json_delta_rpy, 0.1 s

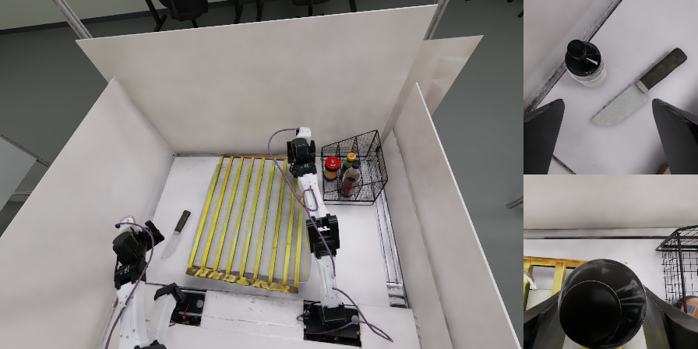R 631 -192 181, 85 0 -52, 0 -100 0, 65. L 214 434 187, 69 50 -53, 59 -81 0, 91. Camera -12 -196 1064, 51 17 -84, 9 -99 -14

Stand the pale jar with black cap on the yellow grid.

{"right": {"grip": 0.26}, "left": {"position": {"x": -1.6, "y": 5.6, "z": -0.5}, "rotation": {"roll": 0.1, "pitch": -0.3, "yaw": 0.8}, "grip": 1.00}}
